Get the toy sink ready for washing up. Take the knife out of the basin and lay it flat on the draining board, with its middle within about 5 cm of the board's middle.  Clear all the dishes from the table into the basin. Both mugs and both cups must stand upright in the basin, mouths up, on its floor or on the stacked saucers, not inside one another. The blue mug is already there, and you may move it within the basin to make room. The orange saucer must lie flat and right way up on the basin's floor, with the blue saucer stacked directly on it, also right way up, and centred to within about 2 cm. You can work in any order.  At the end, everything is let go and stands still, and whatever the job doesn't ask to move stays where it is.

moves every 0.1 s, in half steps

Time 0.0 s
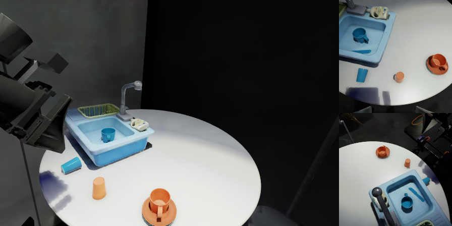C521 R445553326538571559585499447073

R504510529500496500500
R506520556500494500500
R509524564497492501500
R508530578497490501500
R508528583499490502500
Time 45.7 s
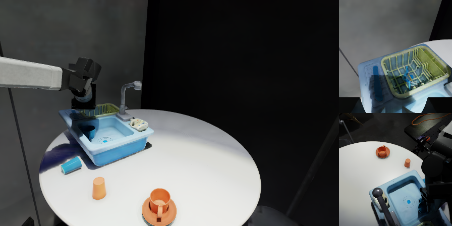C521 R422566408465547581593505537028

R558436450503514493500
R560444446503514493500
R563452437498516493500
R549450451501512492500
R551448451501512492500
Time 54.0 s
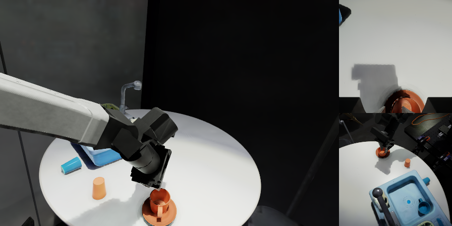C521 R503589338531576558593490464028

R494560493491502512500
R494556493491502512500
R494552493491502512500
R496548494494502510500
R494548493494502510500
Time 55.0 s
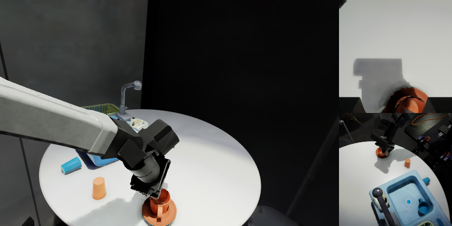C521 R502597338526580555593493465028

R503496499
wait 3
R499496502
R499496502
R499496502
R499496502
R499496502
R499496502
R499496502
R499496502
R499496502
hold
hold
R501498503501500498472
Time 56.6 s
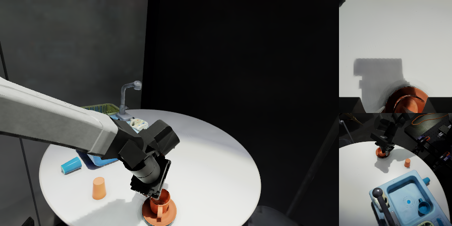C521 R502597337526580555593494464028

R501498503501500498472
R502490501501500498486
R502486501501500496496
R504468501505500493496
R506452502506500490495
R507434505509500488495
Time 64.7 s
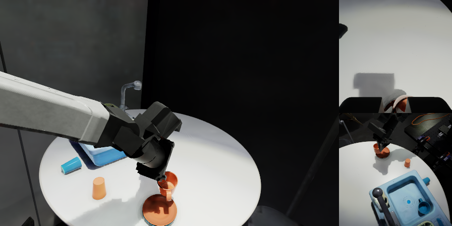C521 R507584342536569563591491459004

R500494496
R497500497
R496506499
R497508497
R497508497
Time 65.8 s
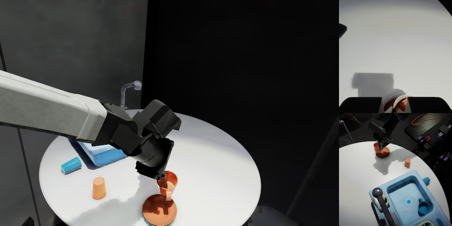C521 R506583342537570562590490457004

R463474550502514501496
R450462562504514501496
R451452560506516500496
R454442557507520498496
R472446543507518498496
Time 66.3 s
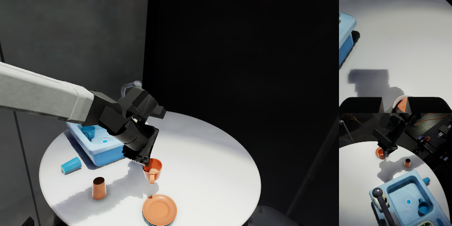C521 R494581353539571559588491454004

R469442546508516497496
R464442548508516497496
R453442555507514498496
R463448546507512498496
R458448548507510498496
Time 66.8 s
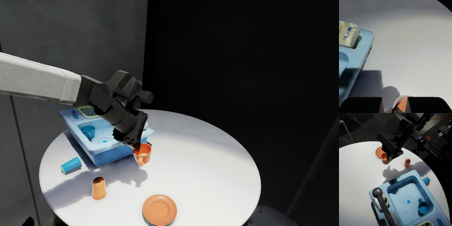C521 R486575361542570558586490450004

R456452545506512500496
R448450550506512500496
R462458543506510500496
R454466546506510500496
R450476545503510503496
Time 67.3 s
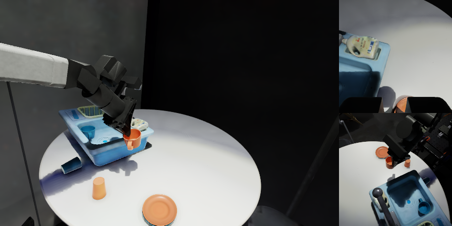C521 R476568370544568558585490447004

R443478551501512503496
R457486543501510503496
R452504546499510504496
R448524544494512509496
R442528550492512510496
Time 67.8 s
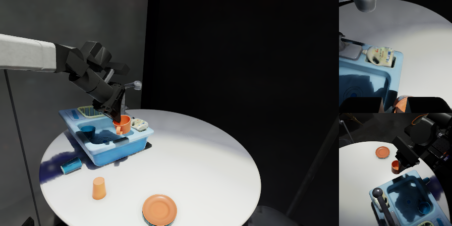C521 R465560379547567558582491444004

R456528541494510509496
R448534540494512509496
R448542540494516510496
R442546550494518510496
R446574543491522512496
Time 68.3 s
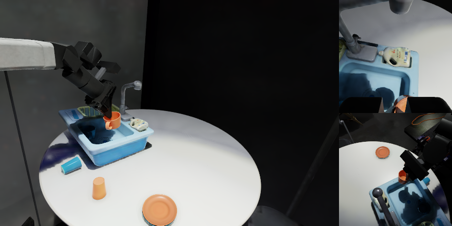C521 R454562388547569555580493440004

R457596528488526515496
R473606513488528515496
R491586507491524512496
R501570503494522510496
R507560503495518507496
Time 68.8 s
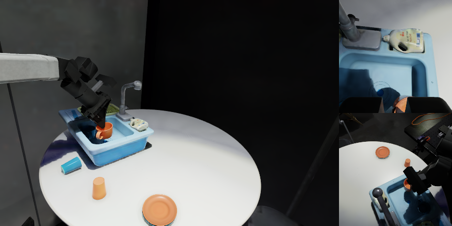C521 R448574389548575546574494433004

R509560504495516507496
R509560506495514507496
R507558505496512505496
R507548505496510505496
R507546503497510503496
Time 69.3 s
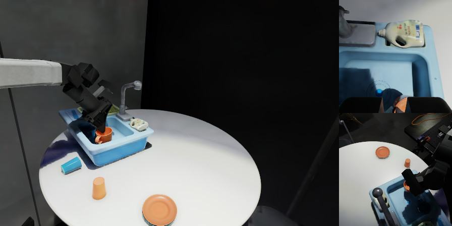C521 R448579389549576543570495429004

R507550503496508505496
R507554503494508504496
R507560503492508503496
R508558501492506503496
R507550503495506502496
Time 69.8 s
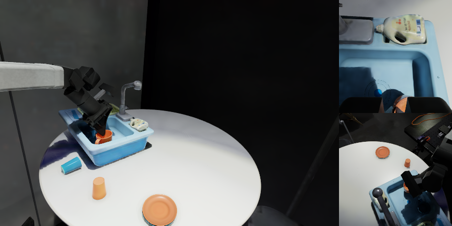C521 R448582389549577541569494428004

R507538503497506503496
R507536503497506503496
R507536503497504503496
R507534503
R507530503
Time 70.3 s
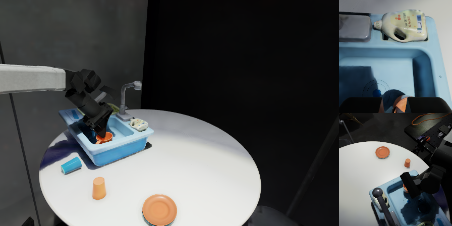C521 R448584389549578539569494427004

R505520504
R502502505
R500490506
R500488506
R500488506
R500488506
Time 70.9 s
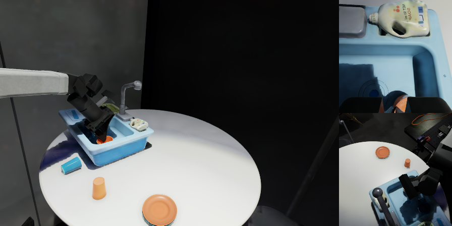C521 R449588388548579537568493427004

R500490506
R500492504
R499494502
R499496502
R499496502
R500496500
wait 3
R498500499
R499502497
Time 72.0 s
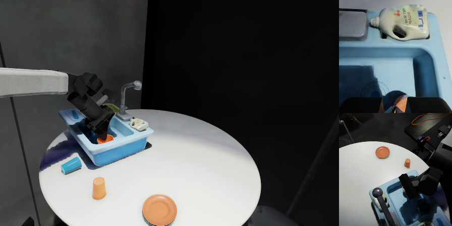C521 R449587389549579538568494426004

R498506495
R497512490497500501496
R496512488
R495508485
R495508485
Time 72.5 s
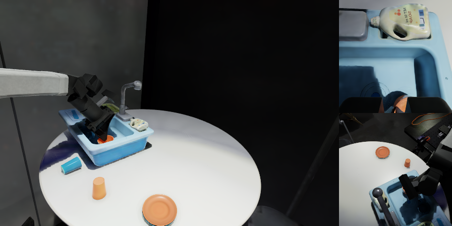C521 R449588390549578539568494426004

R495508485
R495508485
R494508487493500502496
R495508485493500502518
R495508485493500502518
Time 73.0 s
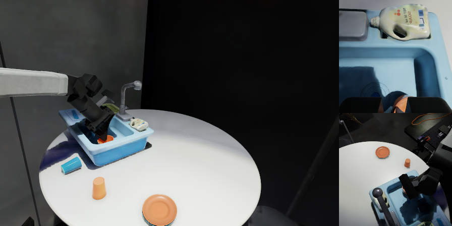C521 R449588389549578539567494426015

R497508486493500502517
R496506488
R497504490
R498502495
hold
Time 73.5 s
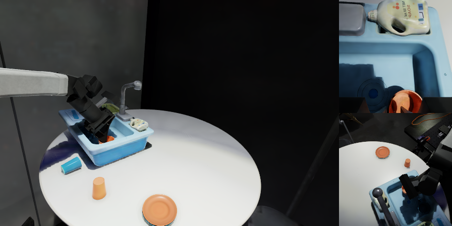C521 R449589388548580537568493427023

R500490500503500499500
R502480501505500498500
R502454501510500495500
R503424503517500494500
R503396508524500492500
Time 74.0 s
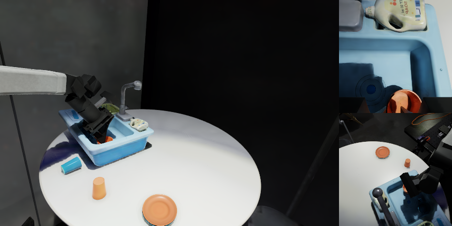C521 R448587385548580536568493427023

R505380510529500492500
R506382511531502493500
R509392510528502494500
R528412500530512501500
R547428490531520508500
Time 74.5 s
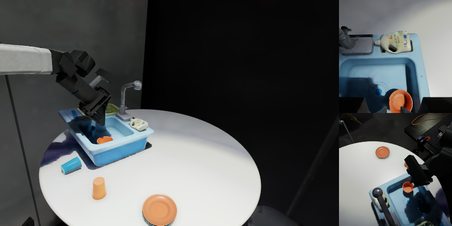C521 R448569386551573546567500426023

R570444480536530516500
R581454474539534520500
R581468474542536523500
R575474478545536522500
R570484485547534523500
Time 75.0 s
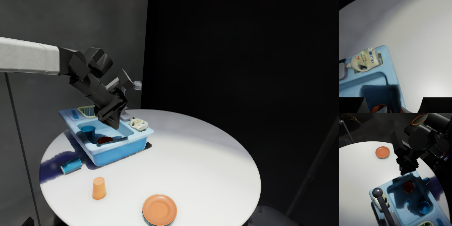C521 R466565375554571545544522413023

R570490487548534521500
R549484502540522513500
R549488500541522512494
R555490498543524511494
R544486498539520509500
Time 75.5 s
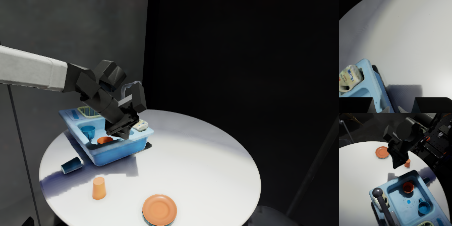C521 R476571368554570546523540411015

R554490493539522509496
R564492491541526510495
R554490493538522508500
R558496490538524508500
R559500487540524507500
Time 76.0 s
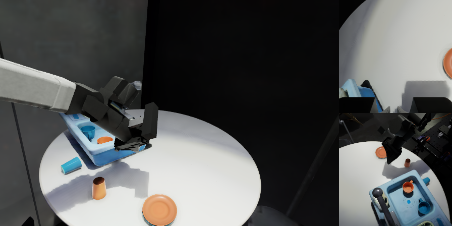C521 R485576362557568546506552415012

R551498490536520506500
R558502484538522508495
R562500484540524507495
R556500490536522506500
R557512481536524508496
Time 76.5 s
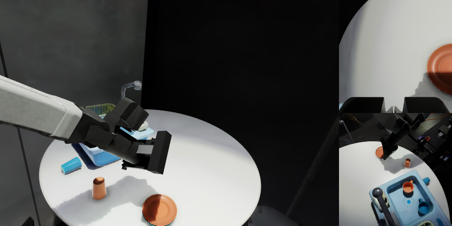C521 R494583354559566546487565425002

R559516482538524508500
R553520484534522507500
R559532476533524509500
R560542474534524511500
R552546477530520512500
